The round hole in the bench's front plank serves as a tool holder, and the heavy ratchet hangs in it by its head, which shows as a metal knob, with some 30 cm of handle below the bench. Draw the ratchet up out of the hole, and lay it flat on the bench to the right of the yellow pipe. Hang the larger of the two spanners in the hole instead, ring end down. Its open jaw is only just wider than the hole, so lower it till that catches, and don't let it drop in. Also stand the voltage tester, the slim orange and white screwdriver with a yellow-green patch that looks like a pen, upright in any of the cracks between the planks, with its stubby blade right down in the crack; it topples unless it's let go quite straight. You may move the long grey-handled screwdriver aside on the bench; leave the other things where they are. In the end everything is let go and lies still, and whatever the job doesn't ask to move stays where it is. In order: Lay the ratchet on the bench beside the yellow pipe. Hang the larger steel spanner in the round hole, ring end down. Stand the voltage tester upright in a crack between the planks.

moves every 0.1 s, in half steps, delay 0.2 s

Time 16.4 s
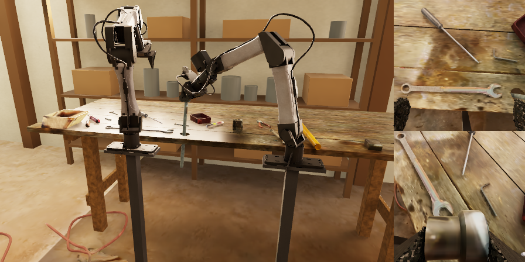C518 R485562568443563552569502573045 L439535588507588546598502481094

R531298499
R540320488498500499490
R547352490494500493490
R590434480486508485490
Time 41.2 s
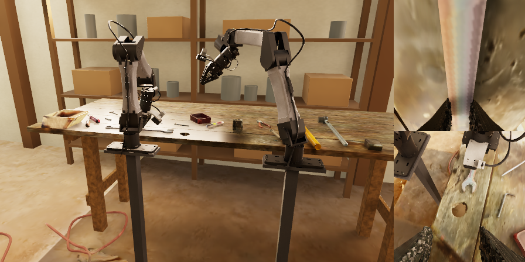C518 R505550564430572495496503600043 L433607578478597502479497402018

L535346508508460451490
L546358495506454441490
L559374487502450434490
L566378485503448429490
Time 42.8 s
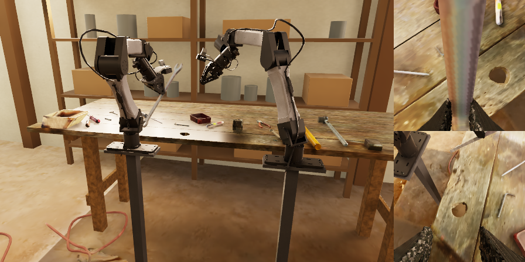C518 R505550564430572495496503600043 L466563575543578545569504428018

L545388540560434460490
L535384543560432458490
L526384539560432458490
L523382533559432456490
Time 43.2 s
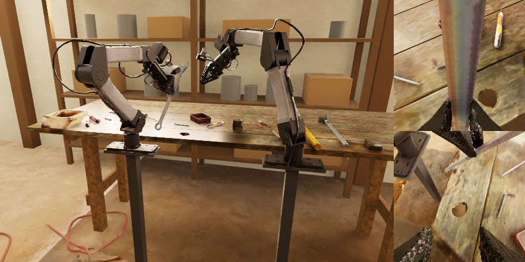C518 R505550564430572495496503600043 L476563572535570562581511442018

L521382526561432456490
L519384520559430454490
L518394514557428455490
L514398507555428455490
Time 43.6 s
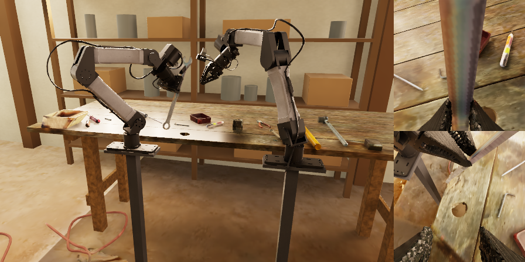C518 R505550564430572495496503600043 L482559570524558578590518459018

L507394504552432454490
L500390502550436454490
L491394504547444455490
L488406503544452462490
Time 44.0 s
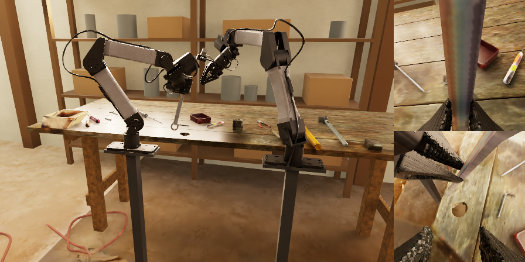C518 R505550564430572495496503600043 L488557567507545589597519483018

L483416504540464469490
L484420504537474474490
L485422508533482477490
L488422509532488480490
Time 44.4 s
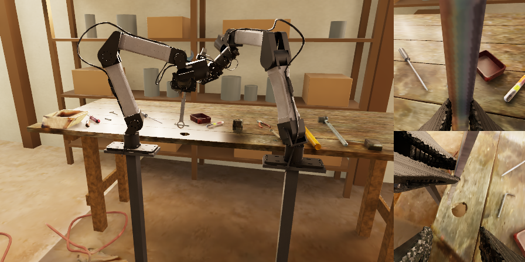C518 R505550564430572495496503600043 L488555566495539592599512500018

L495424512531492484490
L499426511530494486490
L499426511530494486490
L499434511528496489490
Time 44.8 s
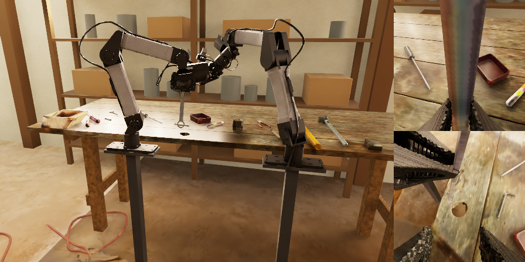C518 R505550564430572495496503600043 L487554566493537593600509504018

L496450509523496494490
L494464508518496499490
L495472505514498499490
L497480503510498500490
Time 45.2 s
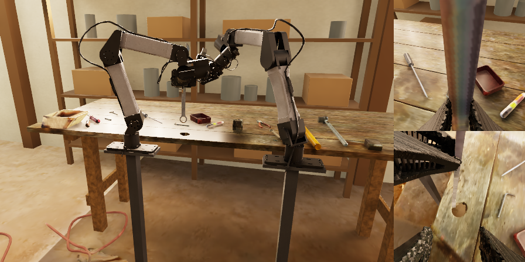C518 R505550564430572495496503600043 L487548566493531595600504506018

L497490503
L498496500
hold
hold
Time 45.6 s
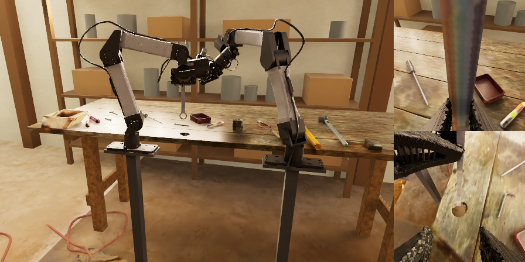C518 R505550564430572495496503600043 L487545567492526596600504507018

hold
L504520501
L506538500
L511556501
L513572501
L515576502
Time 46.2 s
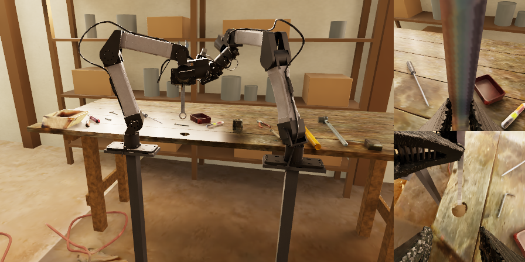C518 R505550564430572495496503600043 L486547567492526596600504507018

L517574504
L513564503
L511556503
L507550502
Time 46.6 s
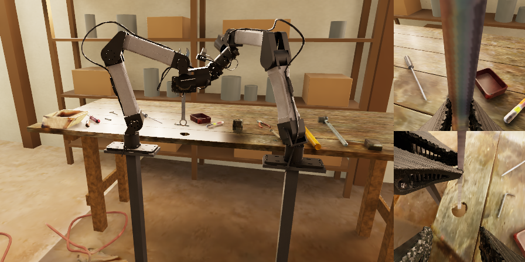C518 R505550564430572495496503600043 L487555567492526596600504507018

L507550502
L505550503
L503550503
L500552502
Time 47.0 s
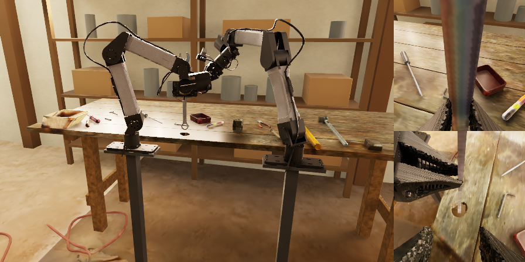C518 R505550564430572495496503600043 L488559567493526596600502507018

L500554502
L500560502
L500562502
L500568502
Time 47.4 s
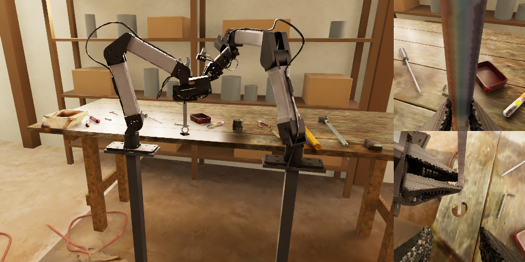C518 R505550564430572495496503600043 L488564567493526596600503507018

L500572502
L499580502
L497584503
L497588503
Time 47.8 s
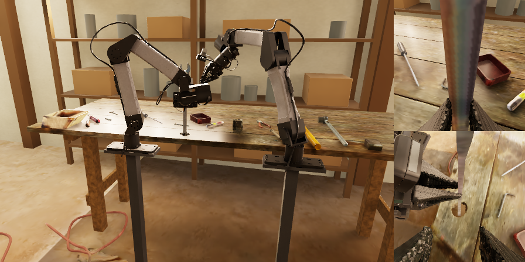C518 R505550564430572495496503600043 L488572567492526596600504507018

L497590503
L497582503
L495574503
L495552503
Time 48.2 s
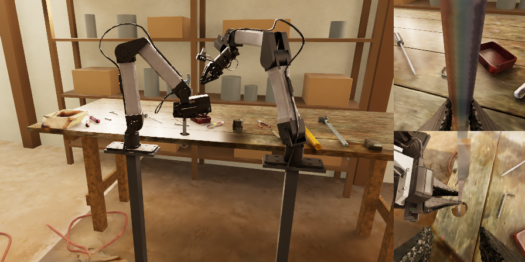C518 R505550564430572495496503600043 L488584567492526596600505507018

L495534503
L492522502
L488520503
L486520501
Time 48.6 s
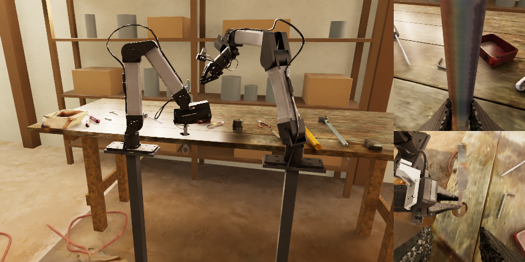C518 R505550564430572495496503600043 L489588567493526596600502507018

L486520501
L488518501500500506490
L492512502
L497506503
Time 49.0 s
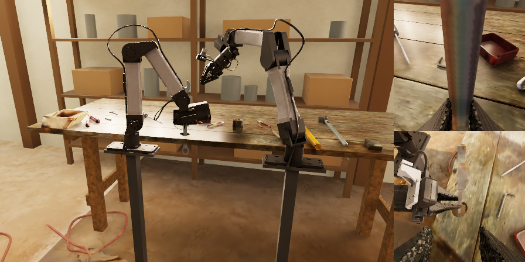C518 R505550564430572495496503600043 L488589566493526596600503506018

hold
hold
hold
hold
